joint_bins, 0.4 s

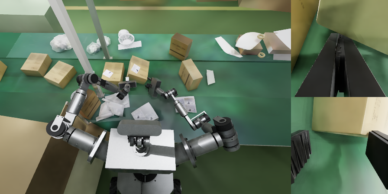R joints 136 -99 -96 -59 12 37 -56, 588 -11 61, 74 46 -50, 64 -23 73, 63. L joints -10 81 49 -80 -50 48 -138, 606 169 42, 71 11 -70, 15 -99 0, 0. Camera -190 -36 1198, 48 3 -87, 4 -100 -2

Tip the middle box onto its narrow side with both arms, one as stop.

126 130 127 125 129 130 154 216 124 132 126 130 119 129 134 0
